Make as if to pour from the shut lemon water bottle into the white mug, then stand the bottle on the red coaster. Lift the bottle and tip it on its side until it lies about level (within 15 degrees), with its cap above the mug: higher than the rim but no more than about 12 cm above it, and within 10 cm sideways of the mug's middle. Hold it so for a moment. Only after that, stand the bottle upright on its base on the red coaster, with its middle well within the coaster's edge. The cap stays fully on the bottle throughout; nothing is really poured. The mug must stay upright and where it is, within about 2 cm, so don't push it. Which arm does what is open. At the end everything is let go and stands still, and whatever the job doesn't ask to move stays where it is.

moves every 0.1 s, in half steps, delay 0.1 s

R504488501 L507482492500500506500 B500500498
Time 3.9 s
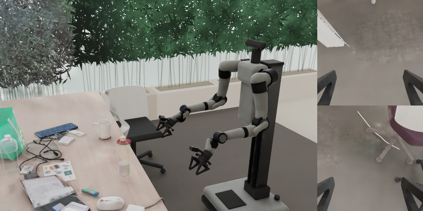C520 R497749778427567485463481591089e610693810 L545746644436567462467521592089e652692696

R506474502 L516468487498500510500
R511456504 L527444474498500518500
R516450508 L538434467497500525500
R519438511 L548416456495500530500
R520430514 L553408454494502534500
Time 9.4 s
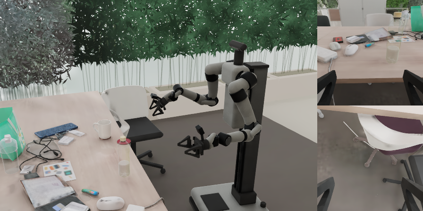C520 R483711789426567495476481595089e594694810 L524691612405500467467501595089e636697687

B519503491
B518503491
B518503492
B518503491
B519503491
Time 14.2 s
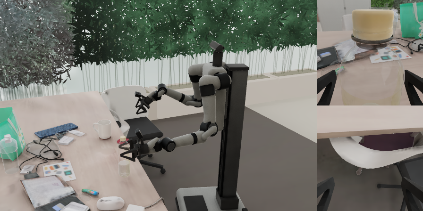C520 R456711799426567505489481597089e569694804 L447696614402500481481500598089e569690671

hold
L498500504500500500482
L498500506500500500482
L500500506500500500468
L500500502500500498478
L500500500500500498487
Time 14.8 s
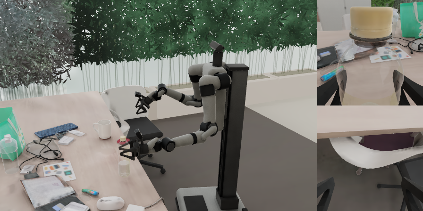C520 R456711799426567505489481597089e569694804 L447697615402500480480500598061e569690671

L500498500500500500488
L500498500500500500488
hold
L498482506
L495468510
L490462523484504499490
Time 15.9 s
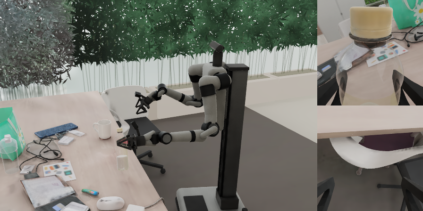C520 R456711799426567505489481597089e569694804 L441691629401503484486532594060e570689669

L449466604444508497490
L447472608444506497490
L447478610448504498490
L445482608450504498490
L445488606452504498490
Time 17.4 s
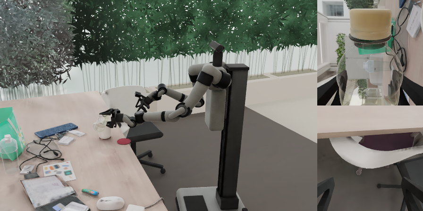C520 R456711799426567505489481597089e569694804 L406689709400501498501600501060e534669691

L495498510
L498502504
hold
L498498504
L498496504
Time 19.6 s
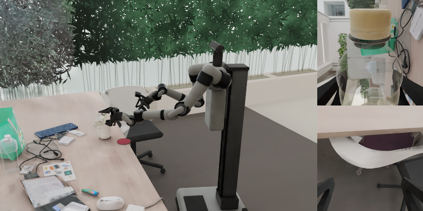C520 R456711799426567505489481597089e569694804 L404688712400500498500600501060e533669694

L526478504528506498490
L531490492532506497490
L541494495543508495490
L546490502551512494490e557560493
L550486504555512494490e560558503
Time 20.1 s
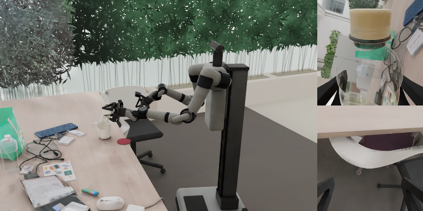C520 R456711799426567505489481597089e569694804 L411680714400500505501594533060e542678689

L552490502555512492490
L551498510555514490490
L550504506555514490490
L548512504555512490490
L548516508555514488490
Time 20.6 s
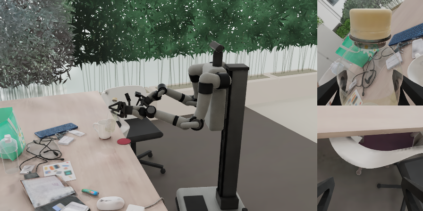C520 R456711799426567505489481597089e569694804 L423677714401500515511567573060e555689691

L543522512555514486490
L539522511555514488490
L533534511555514486490
L529542508553514484490
L523544510545512486490
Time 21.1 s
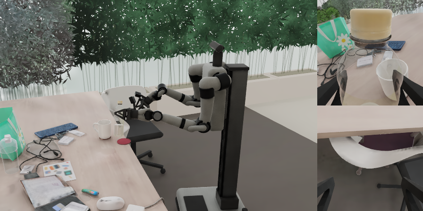C520 R456711799426567505489481597089e569694804 L432684715403502526526523594061e565695698

L519544510539510489490
L513550507525508494490
L509554507510506497490
L507542509
L505520508
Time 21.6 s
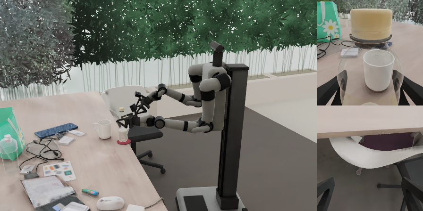C520 R456711799426567505489481597089e569694804 L435695716405501531531500595061e569697703

L505512508
L503508506
L503508506
L503508506
L503508506
L505508506
L503508506
L502504504
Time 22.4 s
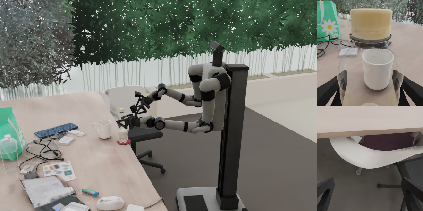C520 R456711799426567505489481597089e569694804 L435695716405501532532500595061e570697703

hold
L502504502
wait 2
L500500500500500500530
L500500500500500500530
L500502500498500500523
L500502500498498500505
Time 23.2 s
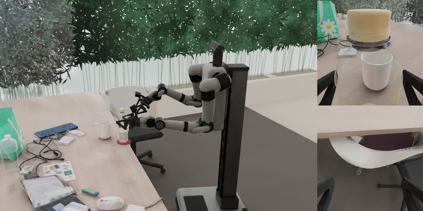C520 R456711799426567505489481597089e569694804 L435695716405500532532500595087e570697703

hold
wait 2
L525498490
L550494482
L581488472
L599492468
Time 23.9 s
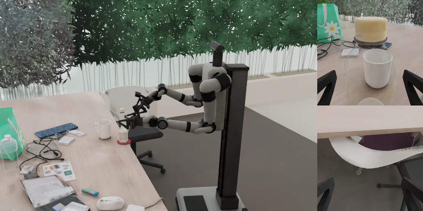C520 R456711799426567505489481597089e569694804 L441693713405499531531500595089e575699703

L590490473
L572490480
L537494489
L514498497
hold
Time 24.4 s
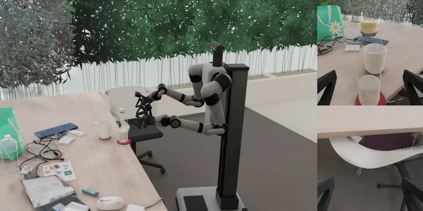C520 R456711799426567505489481597089e569694804 L457690709405500531531500595089e591701701

L502504500
hold
hold
hold
hold
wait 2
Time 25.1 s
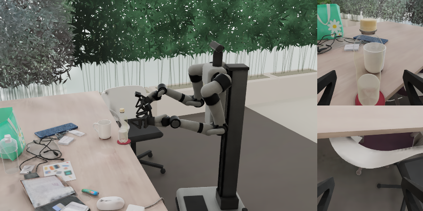C520 R456711799426567505489481597089e569694804 L457691709405501531531500595089e591701701

hold
hold
hold
hold
hold
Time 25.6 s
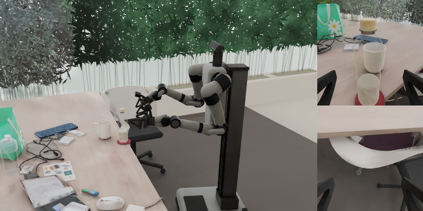C520 R456711799426567505489481597089e569694804 L457691709405501532532500595089e591701701

done
